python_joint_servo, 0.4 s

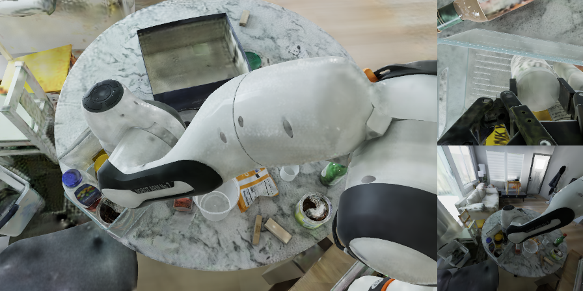R joints 16 29 7 -107 -5 138 1, 594 242 96, -1 0 -100, -40 91 1, 47. Camera 255 295 848, 33 -31 -89, -64 -77 3
arm.servo_j([0.276, 0.509, 0.116, -1.864, -0.085, 2.400, 0.016])
arm.gripper.move(0.047)

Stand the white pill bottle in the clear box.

arm.servo_j([0.276, 0.503, 0.115, -1.873, -0.091, 2.398, 0.019])
arm.gripper.move(0.062)
